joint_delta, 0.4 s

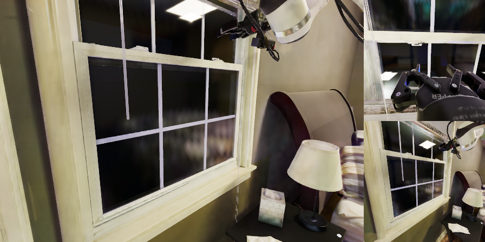R joints 28 -1 -38 -87 37 162 -39, 728 -126 889, 98 2 -18, -3 100 0, 88. Camera 219 536 692, 74 -64 -20, -65 -76 1

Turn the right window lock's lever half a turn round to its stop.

done
